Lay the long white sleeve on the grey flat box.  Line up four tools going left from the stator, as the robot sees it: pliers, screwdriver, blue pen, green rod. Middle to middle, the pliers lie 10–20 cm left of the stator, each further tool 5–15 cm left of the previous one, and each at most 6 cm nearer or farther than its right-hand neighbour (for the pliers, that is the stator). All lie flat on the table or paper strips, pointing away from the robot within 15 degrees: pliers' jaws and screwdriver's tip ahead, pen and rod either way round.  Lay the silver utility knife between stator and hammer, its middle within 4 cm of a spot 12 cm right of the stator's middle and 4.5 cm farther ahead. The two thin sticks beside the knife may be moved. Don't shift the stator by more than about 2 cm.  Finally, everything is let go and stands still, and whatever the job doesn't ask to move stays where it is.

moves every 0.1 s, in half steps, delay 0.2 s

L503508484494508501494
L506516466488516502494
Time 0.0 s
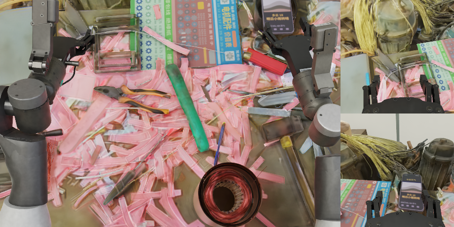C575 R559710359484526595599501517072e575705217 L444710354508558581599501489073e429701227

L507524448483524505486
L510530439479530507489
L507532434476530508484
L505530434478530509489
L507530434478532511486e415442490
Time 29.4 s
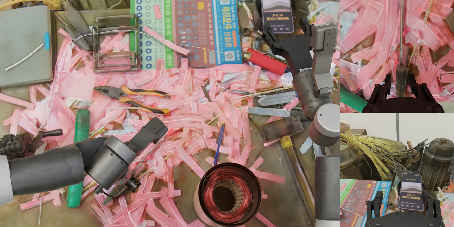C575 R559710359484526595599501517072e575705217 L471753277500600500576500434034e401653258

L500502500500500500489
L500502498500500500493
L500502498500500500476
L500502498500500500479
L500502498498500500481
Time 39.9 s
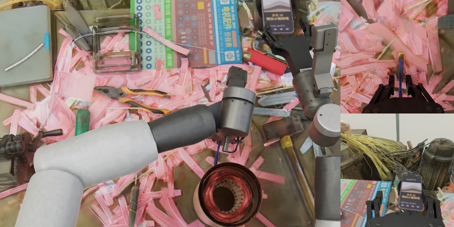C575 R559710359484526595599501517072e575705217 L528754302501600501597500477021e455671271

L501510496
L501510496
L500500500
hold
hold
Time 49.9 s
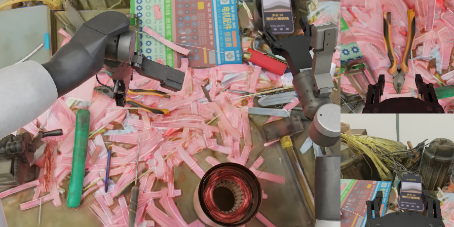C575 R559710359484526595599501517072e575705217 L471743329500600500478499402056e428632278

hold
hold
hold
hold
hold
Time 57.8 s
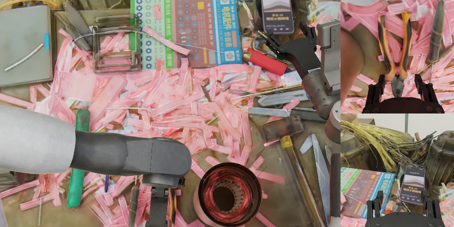C575 R560713357473535590596502528068e582703219 L492745276499600500401500513054e427633277

R518512489485480493495 L466462555
R518514491485482493500 L466466557
R516514490485482491495 L468466558
R514516488485480491500 L466466559
R516514488487480492500 L468468560
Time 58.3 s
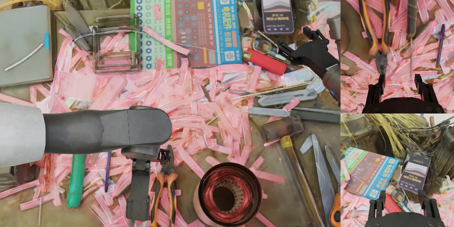C575 R565717354461549578590502543060e595697224 L484735288499600500401499513055e419626274

R518518487484478489500 L468468558
R521522483480474487500 L468466558
R525522484481472483493 L482476537
R527524484481470483493 L495488517
R525524484481470483493 L504496503
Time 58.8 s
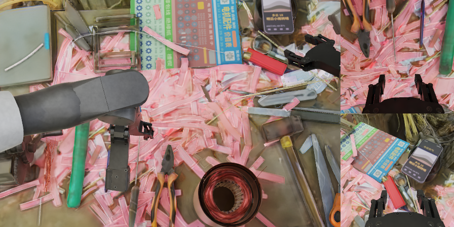C575 R569722350452564560579502561055e607688231 L475728300499600500401499513055e415622271

R529524485483472481500 L504496503
R525522484485472479495 L504496503
R527522482486472477500 L504496503
R525522482486470477500 L504498503
R525522484487470478500
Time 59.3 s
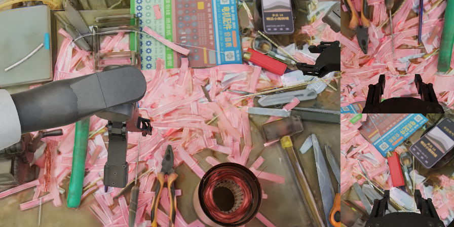C575 R575728344451579535560502580045e614676242 L475728301499600500401499513055e414621270

R525522484487472478500e506454539
R525522484489472478500e506454537
R529522483490470474495
R528522480492470474495
R521520483494472477500
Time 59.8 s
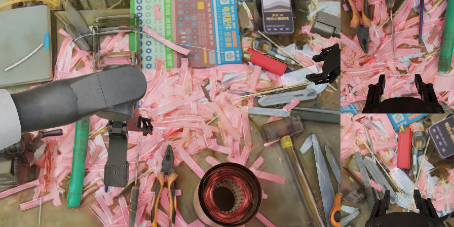C575 R581734340461591514537501593043e615667252 L475728301500600500401500513055e414621270

R525522482494472475500e500470522
R523522482496470475500e503466521
R527520484498470475500
R518514491499482484500
R510510491498486488500
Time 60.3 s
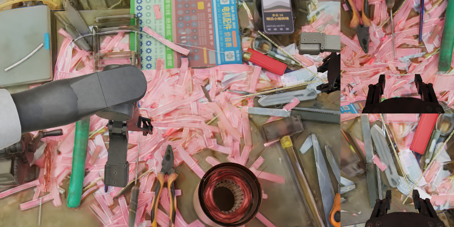C575 R587739335480598502512500599040e614661257 L475728301500600501401500513055e414621270

R510510489500484486500e505478507
R510510489500484488500e507472505
R513508492500486488500
R513508494502488490500
R509508493502488490500
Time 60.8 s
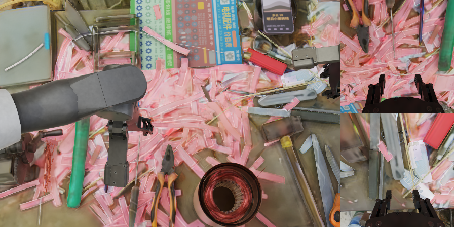C575 R590742333492600500498500600040e615657258 L475728301500600501401500513055e414621270

R512508492502488490500e505480505
R507508493501490492500e505476507
R509502497501494494500
hold
hold
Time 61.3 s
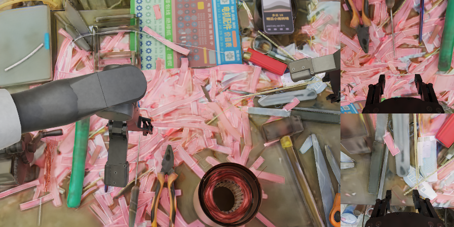C575 R593744331500600500489500599040e616654259 L475728301500600501401500513055e414621270

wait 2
R500506502
R498512502
R498512500
R499516496
R498518498498498500500e494490511
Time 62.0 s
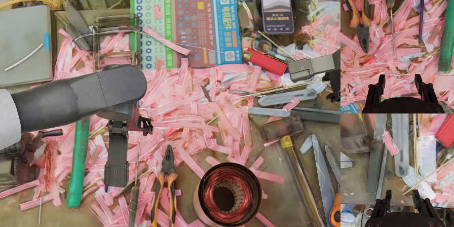C575 R593745332500600501488499599040e615654259 L475728301500600501401500513055e414621270

R499516496e494486511
R502510500
R502514500
R498514500
R498516498
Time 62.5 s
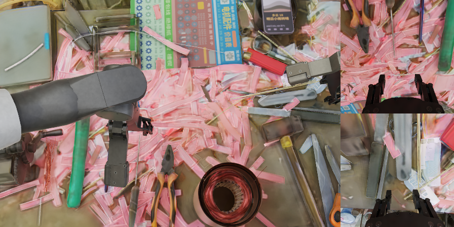C575 R592748331500600501487499599040e614653261 L475728301500600501401500513055e414621270

R498516498
R498514498e494492509
R498514498e494490509
R504512501
R502512500
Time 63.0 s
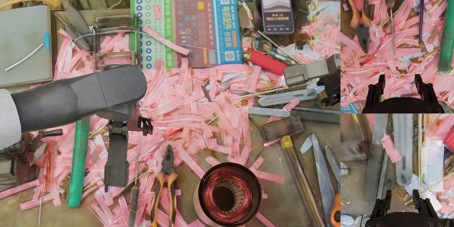C575 R592752331500600500487500599040e613653262 L475728301500600501401500513055e414621270

R500512498
R499514496
R499514496
R498512498
R498512498e495494507
